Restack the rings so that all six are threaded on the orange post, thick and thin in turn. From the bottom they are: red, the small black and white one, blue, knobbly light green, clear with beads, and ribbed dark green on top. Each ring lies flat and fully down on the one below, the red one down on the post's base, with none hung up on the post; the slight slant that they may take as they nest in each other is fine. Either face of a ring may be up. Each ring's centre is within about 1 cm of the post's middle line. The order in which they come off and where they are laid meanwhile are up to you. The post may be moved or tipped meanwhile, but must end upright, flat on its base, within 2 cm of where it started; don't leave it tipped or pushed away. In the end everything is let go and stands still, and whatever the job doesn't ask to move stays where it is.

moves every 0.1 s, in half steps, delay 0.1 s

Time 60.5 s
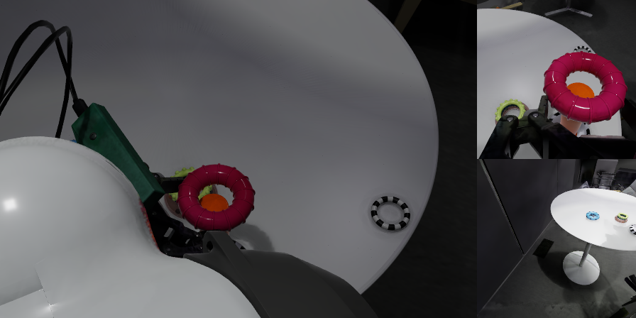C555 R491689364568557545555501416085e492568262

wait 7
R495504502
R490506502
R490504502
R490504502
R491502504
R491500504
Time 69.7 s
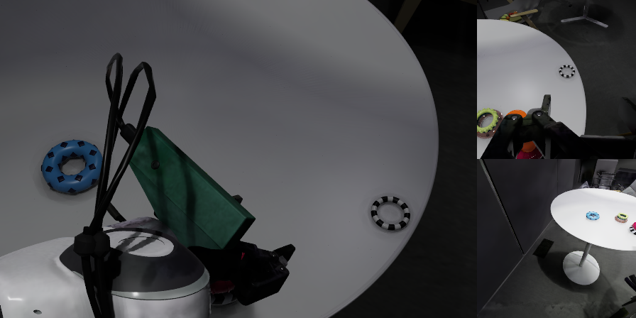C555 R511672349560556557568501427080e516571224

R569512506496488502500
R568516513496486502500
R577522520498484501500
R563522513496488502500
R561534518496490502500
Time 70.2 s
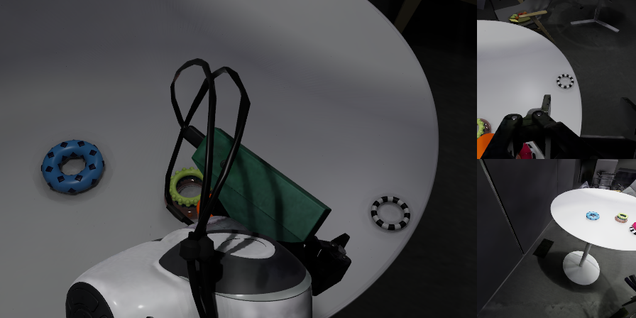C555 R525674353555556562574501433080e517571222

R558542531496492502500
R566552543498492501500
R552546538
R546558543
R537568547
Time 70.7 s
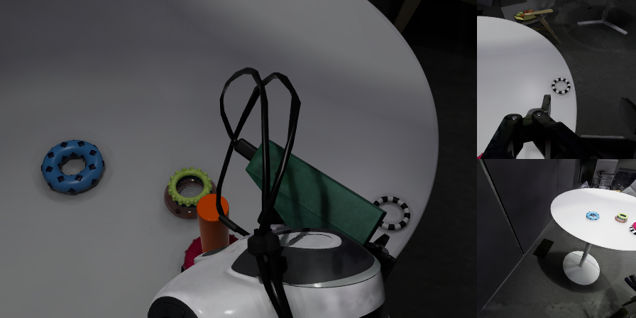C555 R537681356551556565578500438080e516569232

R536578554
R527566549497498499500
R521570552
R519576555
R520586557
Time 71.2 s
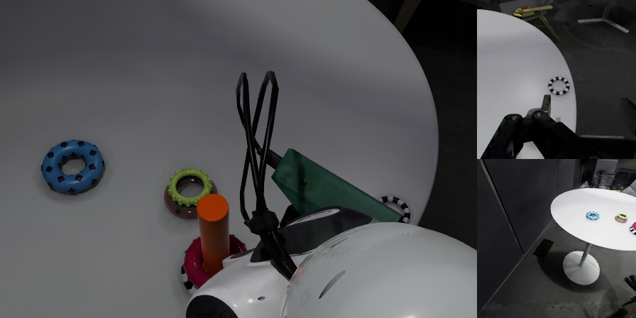C555 R543693362551557565579500438080e511567253

R516570550
R515576552
R516578554498498501500
R518586558
R513570551
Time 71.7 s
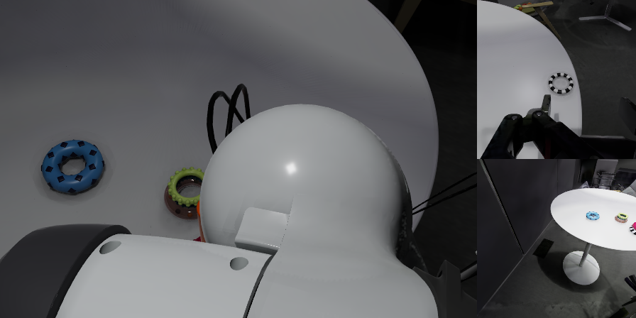C555 R547706368550557565579500439080e501571275

R513576551
R513580553
R519588555500498500500
R517570547
R518570549e497560580
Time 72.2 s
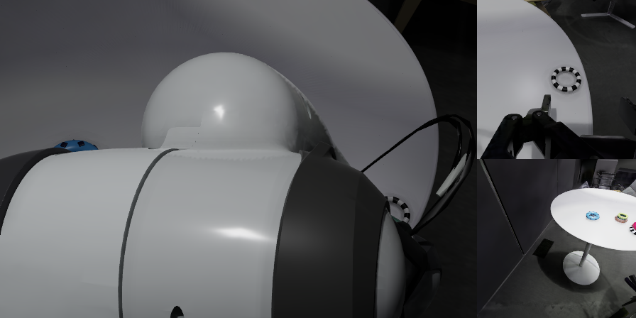C555 R550720374550558564579499439080e494581292

R517562552e506556570
R517556552
R518548549506498499500
R511536543506498499500
R508528541507498501500
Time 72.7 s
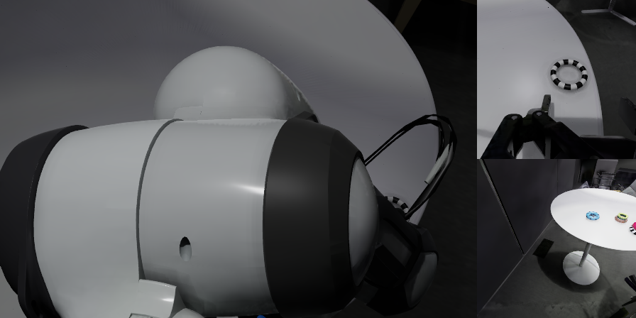C555 R553730379550559563579498439080e494589302

R505520540507498501500
R506514537506498499500
R505512535506498499500e521516517
R504512533e524514513
R505510531
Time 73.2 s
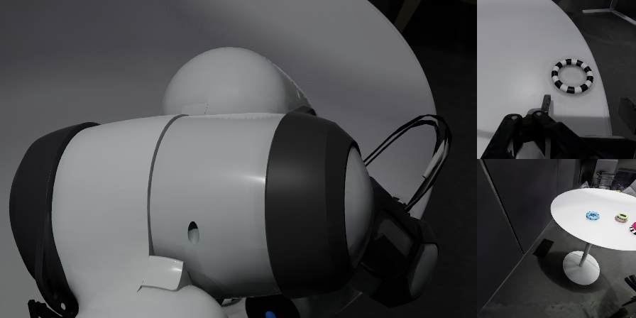C555 R555735382549559564579499439080e495593307

R507508530
R504504527
R498500525
R495498522
R494496520
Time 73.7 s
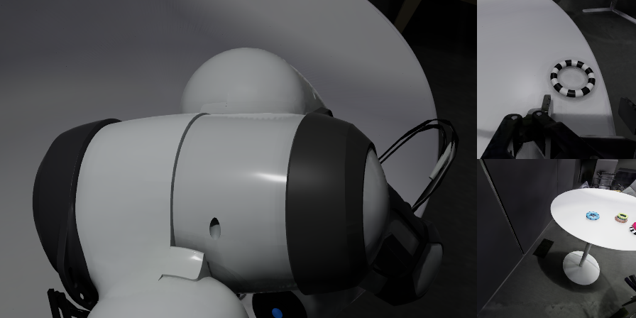C555 R557736384550559564579500439080e497595309

R493496519
R495496518
R496496515
R498498510
R500498504
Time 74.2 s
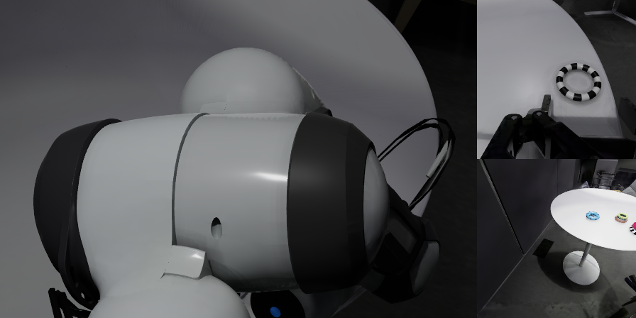C555 R556736386549557566580500440080e497595309

hold
hold
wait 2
R510504513
R519510527
R525512535
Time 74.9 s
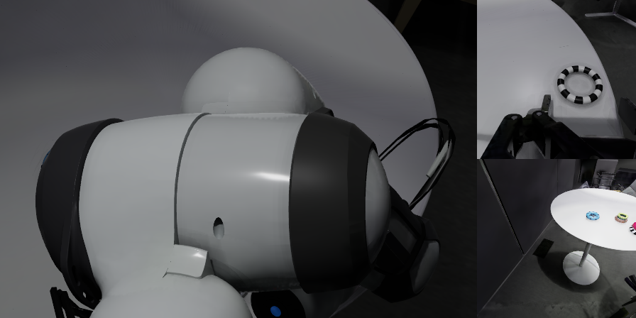C555 R557736387549557566580500440080e498596309

R528514538
R523514531e529522515
R519514527e530516513
R513512518495500504500
R509508511495500504500
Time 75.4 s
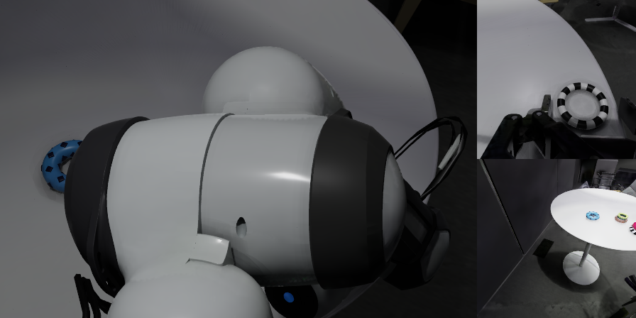C555 R562737394550555567580500440080e501599312

R502508505495500504500
R496508502495500504500
R493508499495500502500
R493508499495500502500
R494506496495500502460
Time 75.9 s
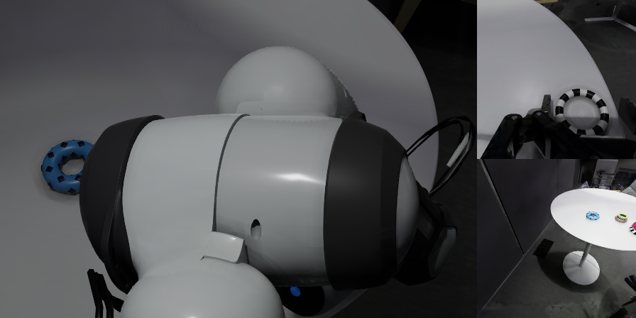C555 R563737395550556567580500440080e503600312

R495504498495500502460
R497502499496500502460e510498498
R499502498498500501460e510498498
R499478487498500501460
R495454480498502501460
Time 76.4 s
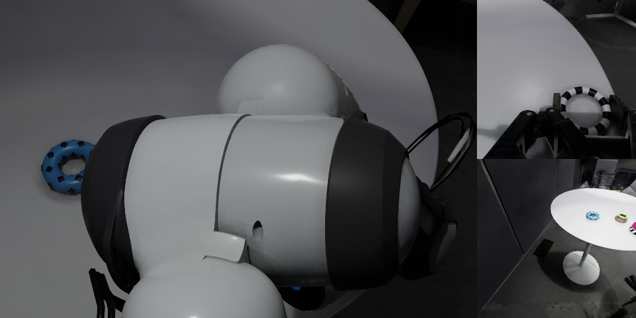C555 R562737395549557566580500441060e503598311

R483414473500502500460
R472374469
R453348455503504501490e492380382
R456374456e495398397
R443372447504504500490
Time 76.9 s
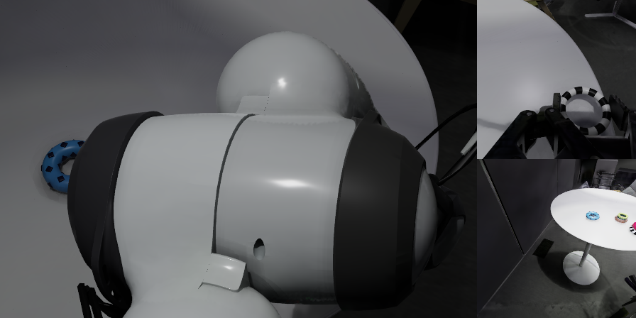C555 R559725394549558565580499440060e503591305

R437372439504506498490
R426364435502506499490
R419354429502506499490
R439386440
R442386432504506500490
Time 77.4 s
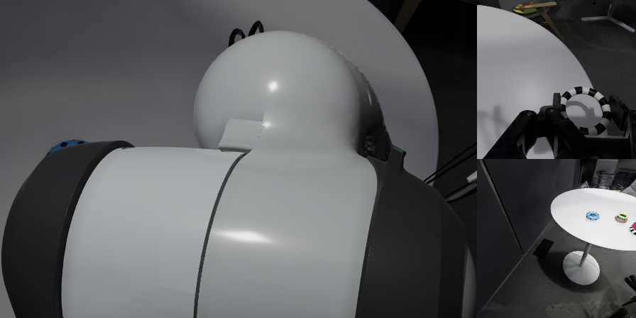C555 R547701388551558564579499438060e502576284

R437388425503506501490
R424380420502508499490
R416390422504510498490
R414408423504514498490
R418428426503516497490
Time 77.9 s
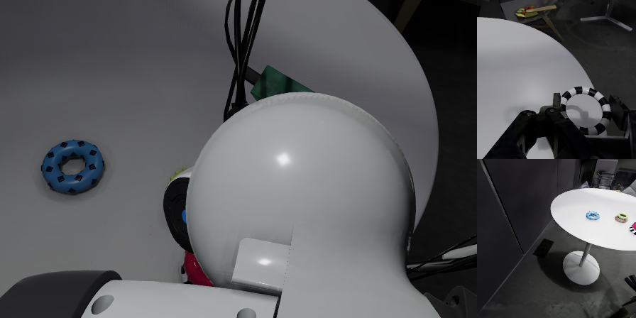C555 R533683382552559562576501436060e503568263

R444454435502514495490
R442472441500516496490
R439486444500520496490
R426490448498524496490
R440492455499520494490
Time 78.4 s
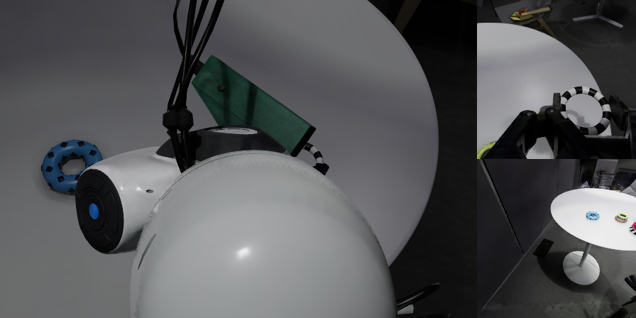C555 R520677376556558559571502430060e504566252

R439498458499520494490
R440504459500522496490
R433508460498526496490
R446508470500522496490
R452518478502522495490
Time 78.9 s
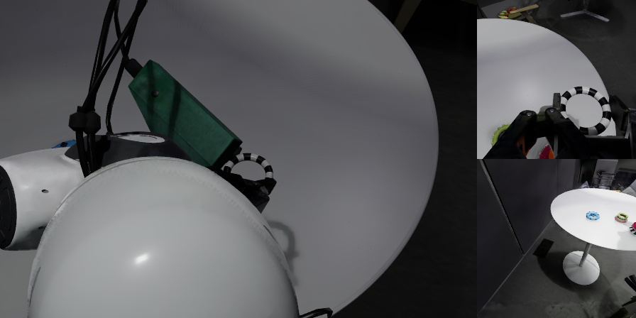C555 R504677371562559552564500423060e500566253

R464526484502522495490
R471530485502522495490
R478524486502518495490
R488524488502514495490
R499522489502512495490
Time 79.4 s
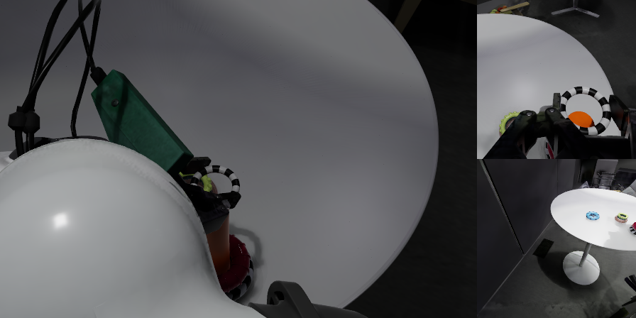C555 R496681369565559548559500419060e496567257

R506522489502510495490
R508520488502510495490
R506518489502510495490
R504518489505508496490
R504518489505508496490
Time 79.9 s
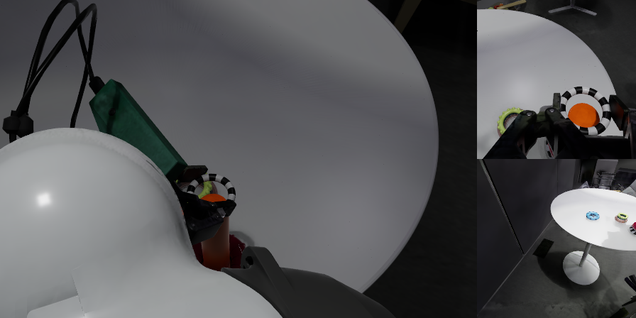C555 R495685369566559546557500418060e494567261

R504512489505506496490
R505506491505506496490
R506500493505506496490
R506498495505504496490
R507496492504504494490
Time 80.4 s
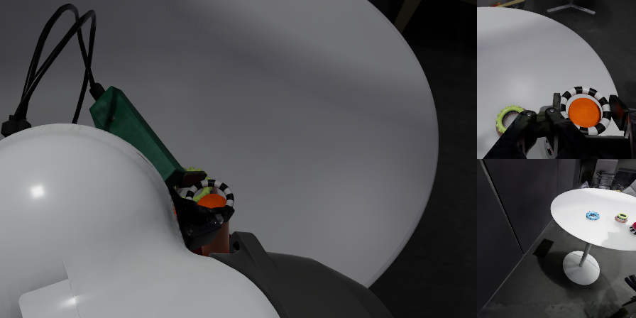C555 R495688369566559545556500417060e493568263

R507498492504504494490
R507498492504504494490
R506498495
R507498497
R505498498
R506498499
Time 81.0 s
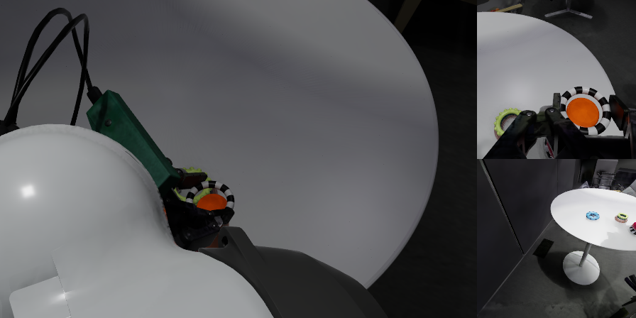C555 R495687368569557545555500416060e492568263

R504500498
hold
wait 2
R499510503
R501518506
R502532508
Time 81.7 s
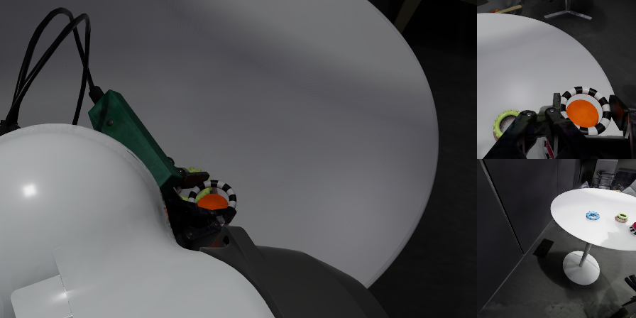C555 R496687368569557545555500416060e492568264

R500542509
R496566511
R493586514
R494602516
R495610518
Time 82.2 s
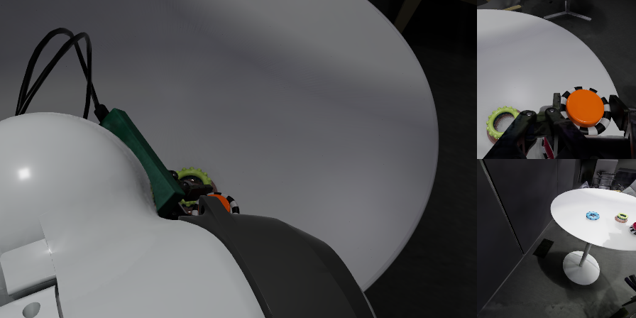C555 R497696368570555546555500416060e489570269

R493594519
R493590519
R492580517
R494566516
R495560513498500505490
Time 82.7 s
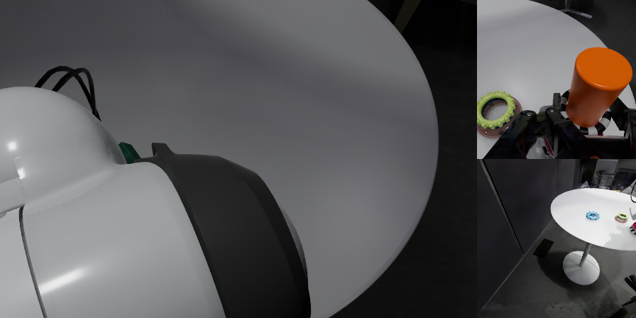C555 R497711368570555546555499417060e483575281

R494552511498500505490
R494548511498500505490
R493538510499500507490
R493534510499500507490
R493532508499500507490
